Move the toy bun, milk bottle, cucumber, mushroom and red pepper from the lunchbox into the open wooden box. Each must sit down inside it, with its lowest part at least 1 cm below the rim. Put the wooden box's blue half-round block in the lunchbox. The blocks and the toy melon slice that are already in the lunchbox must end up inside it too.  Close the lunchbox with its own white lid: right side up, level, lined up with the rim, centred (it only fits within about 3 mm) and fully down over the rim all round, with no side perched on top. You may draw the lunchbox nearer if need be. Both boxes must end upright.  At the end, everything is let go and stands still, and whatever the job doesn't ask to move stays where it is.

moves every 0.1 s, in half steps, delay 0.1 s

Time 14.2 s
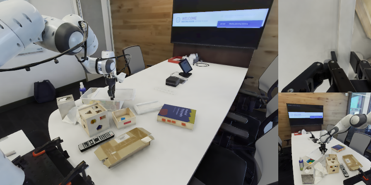C526 R445629492500600500494500400026e422507391

R496498498499500502477
R496498498499500502477
R496498498499500502477
hold
hold
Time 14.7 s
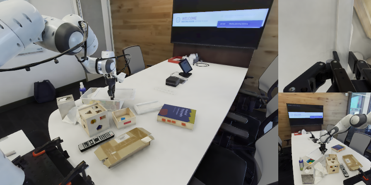C526 R445629492500600500494500400023e422507391

hold
hold
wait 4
R501500498499500502516
R501500498500500500516
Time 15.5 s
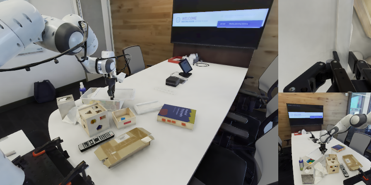C526 R444629492500600500494500400023e422507390

R502500501500500500516
R500500500500500500507
hold
hold
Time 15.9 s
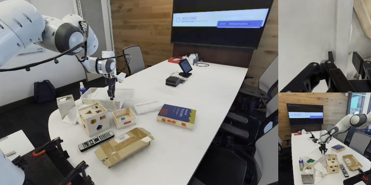C526 R445629492499600500493500400038e422507390

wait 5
R500504500
R500506500
R500506500
R500506500
R499506502
R499504502
R501504503500500500462
R501502503500500500462
R501502503500500500466
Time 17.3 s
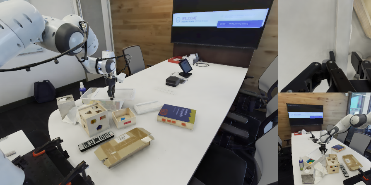C526 R445629492499600500493500400024e422507390

R500504500500500500476
R498504499500500500477
R498504499500500500477
R498504499500500500477
R498504499
R498504499
R498504499
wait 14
R496486491499500502490
R491468482498500504490
R489442481
R490418479
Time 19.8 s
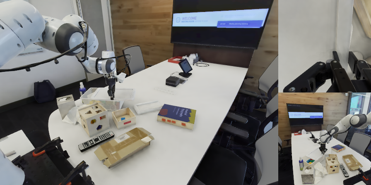C526 R444629492499600500493499400023e422506390

R494386481
R497360483
R505360491
R511370496501498498490
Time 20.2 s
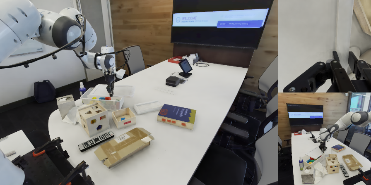C526 R443620493499600500492499400023e421502389

R511406492
R506438488
R503458481
R503466481
